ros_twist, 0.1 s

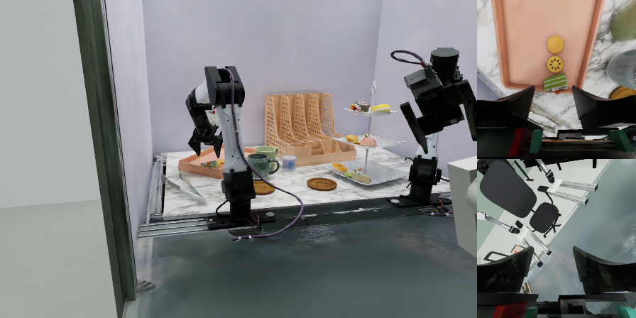R -282 -91 297, -76 56 -34, 65 61 -45, 88. L 424 345 88, 44 -32 -84, -57 -82 1, 84. Camera -875 492 478, 93 -19 -30, -20 -98 0

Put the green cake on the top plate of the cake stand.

right_twist: {linear: {x: 0.000, y: 0.000, z: 0.000}, angular: {x: 0.00, y: 0.00, z: 0.00}}
right_gripper: {position: 0.088}
left_twist: {linear: {x: -0.005, y: 0.001, z: -0.090}, angular: {x: 0.00, y: 0.00, z: 0.00}}
left_gripper: {position: 0.084}
